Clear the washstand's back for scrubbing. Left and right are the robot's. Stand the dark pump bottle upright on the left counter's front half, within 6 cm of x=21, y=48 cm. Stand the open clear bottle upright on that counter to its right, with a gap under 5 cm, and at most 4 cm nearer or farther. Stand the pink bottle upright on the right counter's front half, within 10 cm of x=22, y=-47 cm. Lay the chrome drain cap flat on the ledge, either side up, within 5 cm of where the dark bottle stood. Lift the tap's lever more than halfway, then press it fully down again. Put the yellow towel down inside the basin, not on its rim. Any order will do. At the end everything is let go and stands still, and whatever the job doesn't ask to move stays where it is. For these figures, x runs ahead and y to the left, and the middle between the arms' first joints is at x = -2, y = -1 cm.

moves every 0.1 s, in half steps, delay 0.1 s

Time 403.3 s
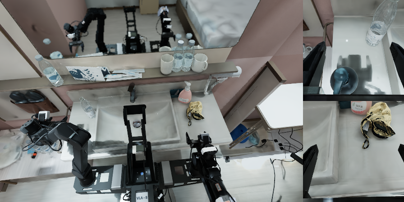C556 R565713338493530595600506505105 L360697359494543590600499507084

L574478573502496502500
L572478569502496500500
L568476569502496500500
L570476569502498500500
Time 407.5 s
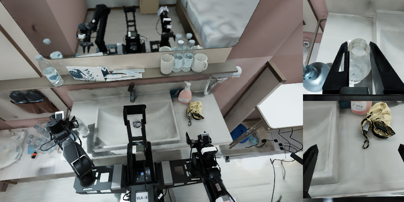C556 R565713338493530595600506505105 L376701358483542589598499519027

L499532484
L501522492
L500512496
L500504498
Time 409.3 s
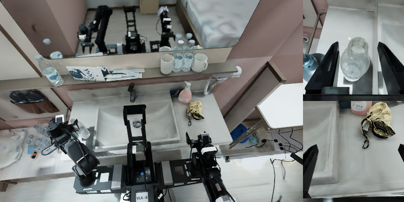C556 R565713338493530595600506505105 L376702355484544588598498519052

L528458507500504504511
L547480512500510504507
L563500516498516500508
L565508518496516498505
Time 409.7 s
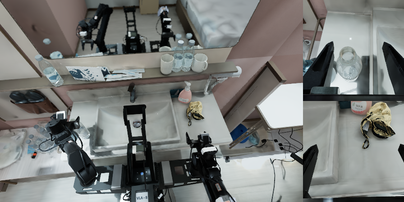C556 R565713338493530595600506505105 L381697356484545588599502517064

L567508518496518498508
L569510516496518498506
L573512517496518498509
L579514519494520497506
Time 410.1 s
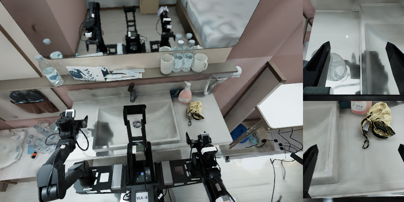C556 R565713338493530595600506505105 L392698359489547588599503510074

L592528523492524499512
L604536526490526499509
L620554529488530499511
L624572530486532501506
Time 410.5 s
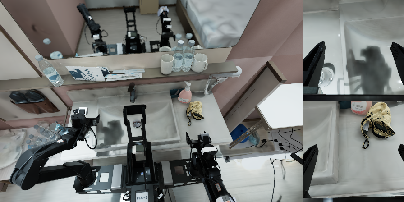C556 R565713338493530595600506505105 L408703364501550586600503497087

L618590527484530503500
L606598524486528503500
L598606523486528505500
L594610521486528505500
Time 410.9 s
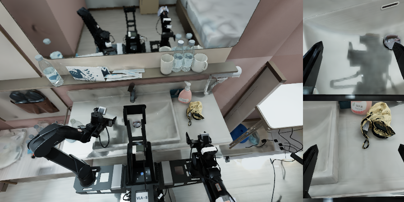C556 R565713338493530595600506505105 L430719371517557580597503478091

L592610523486526505500
L590610520486526505500
L592608525486526503500
L592604527488526501500
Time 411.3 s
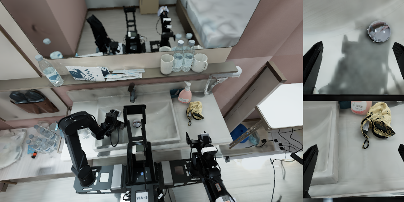C556 R565713338493530595600506505105 L447740375529565570592503460091

L582590524490522503500
L570578521492518503500
L553554517494514499500
L537536513496508500500
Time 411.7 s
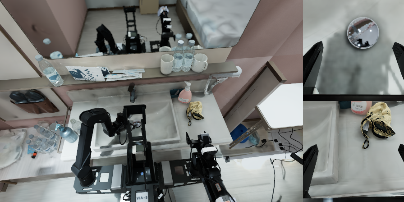C556 R565713338493530595600506505105 L462757379537570560585501447091

L520518506
L510504505
L506498501
L504498500
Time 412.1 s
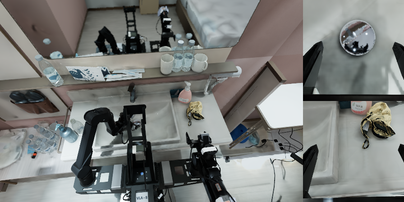C556 R565713338493530595600506505105 L465760380539571559583500445091

L504498500
L504498500
hold
hold
hold
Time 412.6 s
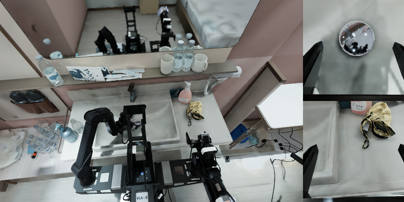C556 R565713338493530595600506505105 L465760380539571559583500445091

hold
L503512506
L509522511
L512542517
L514550521
L508548519500500500495
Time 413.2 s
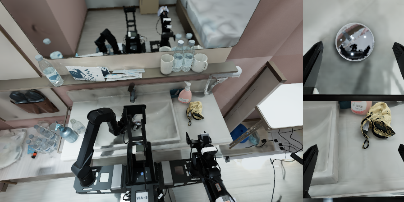C556 R565713338493530595600506505105 L468765382539571558583500444091

L503540512500500500495
L499530508500500500494
L497526506
L496516504
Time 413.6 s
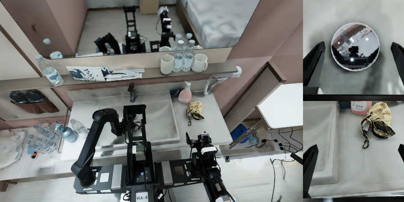C556 R565713338493530595600506505105 L469772384540571558583500444085

L496508502
L498502504502498500460
L498502502502498500460
L498504500500500500460
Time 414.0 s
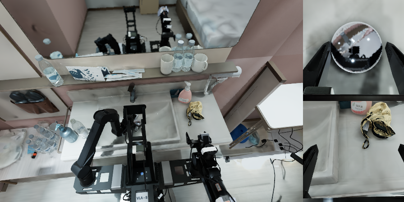C556 R565713338493530595600506505105 L469773384539571559583500444069

L498504498498502500460
L500502498498500500460
L500502498500500500460
hold
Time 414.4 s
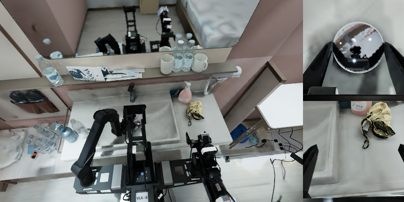C556 R565713338493530595600506505105 L468773385539571559583500444066

L498486500
L500470500
L486448503
L473432506
L441420513502496498490
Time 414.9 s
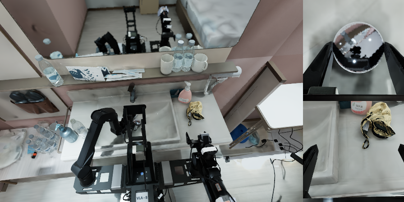C556 R565713338493530595600506505105 L467768384539572557582500443066

L414418516502494500490
L396414520502492500490
L393414522502494500490
L410424538504494500490
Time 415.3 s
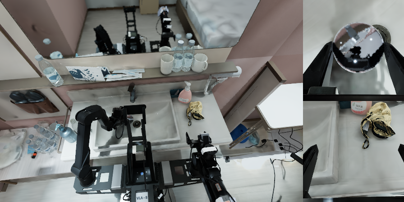C556 R565713338493530595600506505105 L452754386539572558583499445066

L429434552504492500490
L459448579504494498490
L475456598504494498490
L493464616506494499490
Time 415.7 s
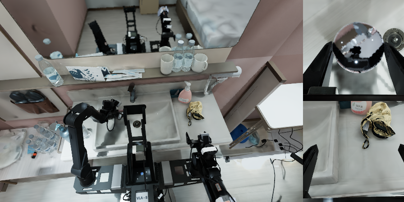C556 R565713338493530595600506505105 L441744396537572558585499447066

L503476617504494500490
L507490595
L507494577
L505506551
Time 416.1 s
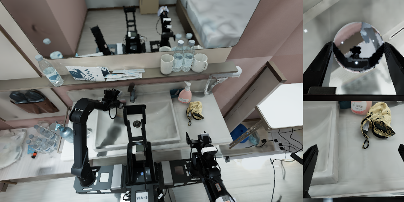C556 R565713338493530595600506505105 L441741415536572560586499449066

L503512536
L502520520
L501522514
L499512508
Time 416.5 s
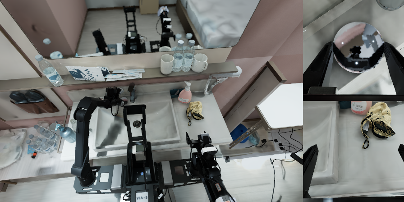C556 R565713338493530595600506505105 L443745420536572560586499449066

L497500508
L498496504
L498498504
L498498504
L496496504
L498498502
L498498502
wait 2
L500498502500498500515
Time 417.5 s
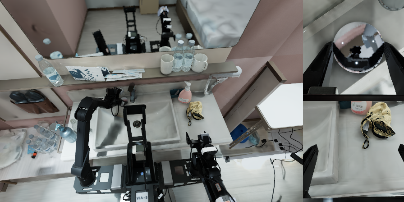C556 R565713338493530595600506505105 L443745421536571560586500450066

L500498502500498500515
L500498500500500500513
L500498498
L497484492
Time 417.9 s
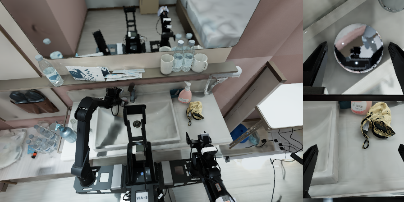C556 R565713338493530595600506505105 L443745421535571561586500450079

L493468487
L490432473510494497481
L492410459521486492481
L499394442531480487460
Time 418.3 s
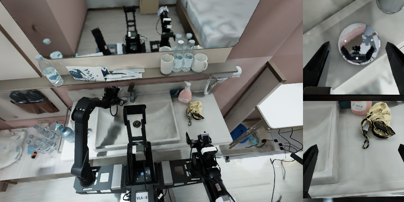C556 R565713338493530595600506505105 L441737419534568565588501453067

L506388432538476485462
L526410440536478485460
L544432454533482487477
L569462472527484488488
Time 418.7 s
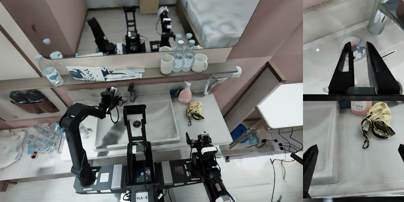C556 R565713338493530595600506505105 L442715410525545586595503470014

L584480484523486490500
L575492493519490492495
L559500493513494495500
L530500497506496497500
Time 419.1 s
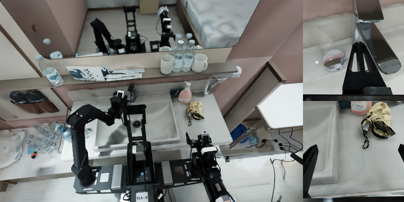C556 R565713338493530595600506505105 L455711407518530594598501481000

L514498497
hold
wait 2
L505500514
L509502529
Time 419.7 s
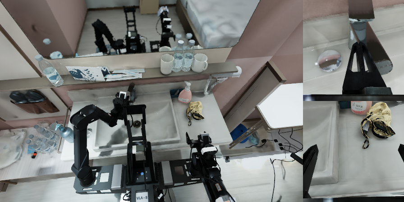C556 R565713338493530595600506505105 L457711407517528594598500482000

L512504543
L511508549
L508492539
L504478526
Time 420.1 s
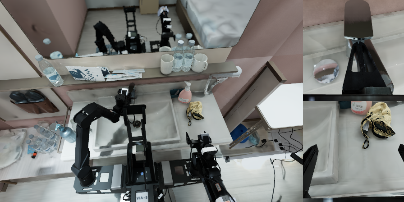C556 R565713338493530595600506505105 L460711414517528595598500482000

L502466518
L501458516
L501454516
L501454516
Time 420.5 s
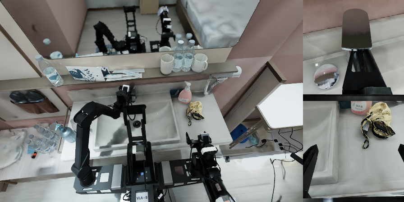C556 R565713338493530595600506505105 L461708417517530594598501481000

L499468512
L497480506
L498486502
L498488502
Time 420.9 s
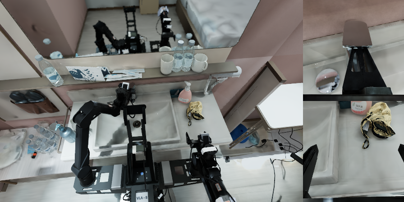C556 R565713338493530595600506505105 L461705419517530594598501481000

L498488502
L498488502
L498488502
L498490502
L500492502
hold
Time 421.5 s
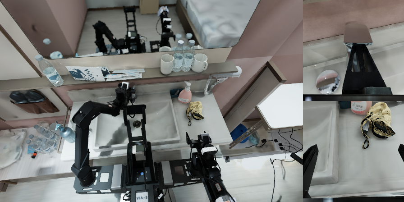C556 R565713338493530595600506505105 L461703419517529594598501482000

hold
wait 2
L497502486
L495500469
L493490463
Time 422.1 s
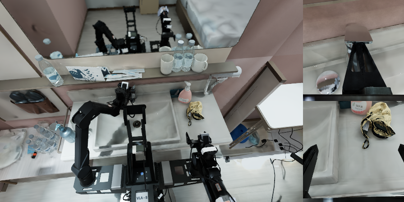C556 R565713338493530595600506505105 L460702418517527595598500482000

L497486466
L500478482
L502472498
L506484519
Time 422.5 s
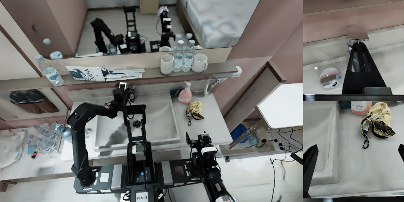C556 R565713338493530595600506505105 L459696414517527595598499482000

L509496533
L510524527
L506552517495502506500
L502564498493502505500
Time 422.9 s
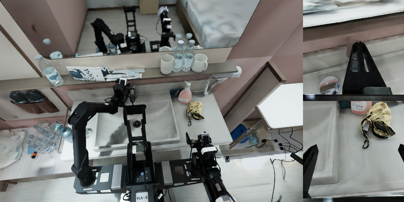C556 R565713338493530595600506505105 L460693419518525595598498482000

L499568488494502503500
L497564484496502504500
L497564484493500505500
L499570488491500507500
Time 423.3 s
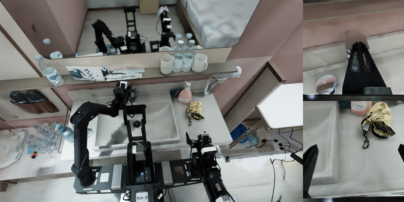C556 R565713338493530595600506505105 L460698418518522596598497482000

L501572490489502507500
L501556494491502507500
L499540494491502505500
L500528496494500503500
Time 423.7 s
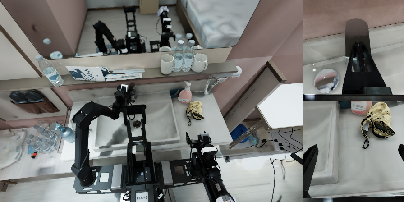C556 R565713338493530595600506505105 L460705417518524595598498482000

L498526496494500503500
L500526496494502503500
L500526496493502505500
L500522496495500506500
L500522496496500504500
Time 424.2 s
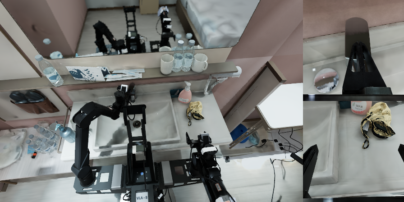C556 R565713338493530595600506505105 L460705417518525595598498482000

L500520496
L500520496496502504500
L500520496496502504500
L500502496496500504500
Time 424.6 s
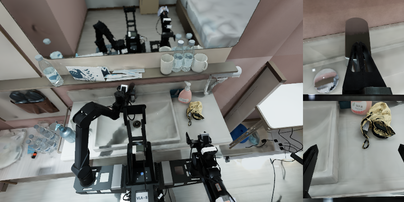C556 R565713338493530595600506505105 L460705417518524595598498482000

L501484494493500505500
L494468483494502503514
L486454475498504500509
L468448451500506498526
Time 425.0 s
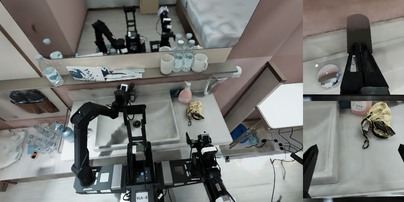C556 R565713338493530595600506505105 L459705415518530594598501481006

L454448431500508498519
L443448420500508496534
L441450418498508496524
L454460437500506498522
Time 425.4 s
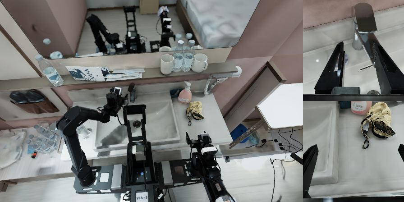C556 R565713338493530595600506505105 L451700402523535591597501475043

L466462459502504496511
L484472482504502496506
L492478495504500496500
L498478502507500495500
